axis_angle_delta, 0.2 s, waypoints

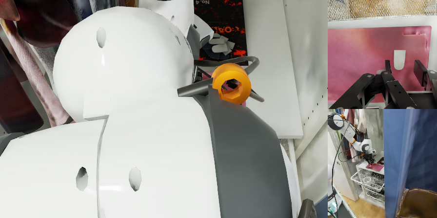R 557 201 38, -1 0 -100, -25 97 0, 40. Camera 149 61 869, 41 15 -90, 31 -95 -2

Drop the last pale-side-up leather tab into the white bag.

position: -0.2 -0.1 0.0; rotation: -0.96 -0.26 0.11 0.1; gripper: 4.0
